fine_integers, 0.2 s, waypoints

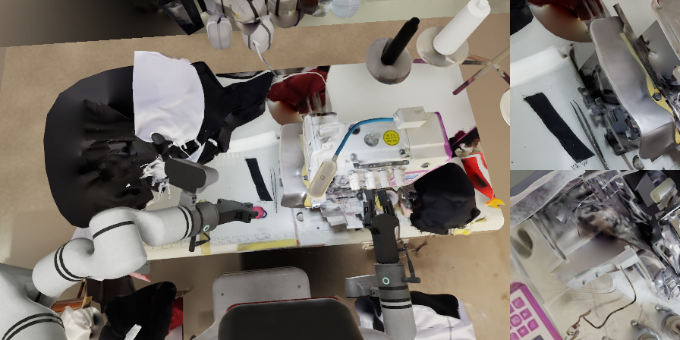R 268 -255 209, 100 0 -1, 0 86 51, 35. L 274 21 175, 19 -57 -80, -44 -78 45, 0. Camera 179 14 874, 25 -2 -97, -8 -100 0
26802,-25453,20945,4209,15349,4184,3477,27431,2119,17462,25027,-5105,4242,0

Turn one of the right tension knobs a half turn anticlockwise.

26799,-26565,20994,7501,14422,7496,3558,23532,7783,18850,23767,-6953,4913,0
